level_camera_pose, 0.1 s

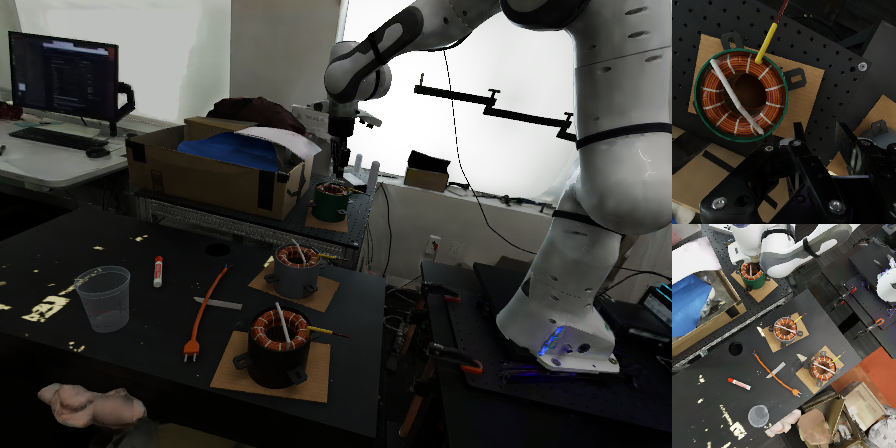R 56 296 960, 11 99 5, 26 2 -97, 34. Camera 572, 7 44 90, 99 -16 0
R514574490511599505526502403034

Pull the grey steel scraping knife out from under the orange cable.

R503578475507600503566497425034
